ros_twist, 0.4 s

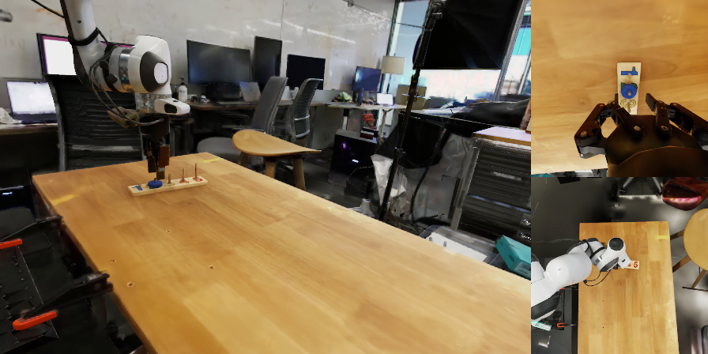R 479 287 46, 0 -1 -100, 10 100 -1, 64. Camera 126 -507 334, 66 68 -32, 73 -68 8

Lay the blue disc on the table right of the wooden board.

twist: {linear: {x: -0.001, y: -0.001, z: -0.026}, angular: {x: -0.01, y: 0.00, z: 0.02}}
gripper: {position: 0.064}
